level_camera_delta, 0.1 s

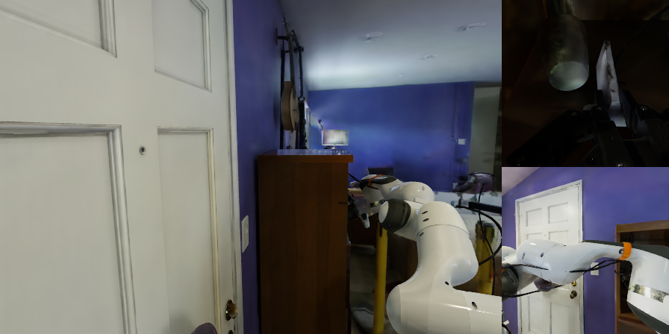R 335 449 1302, -90 39 17, 19 1 98, 22. Camera 106, 0 13 99, 100 3 0

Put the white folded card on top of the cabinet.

R499501500500500500478
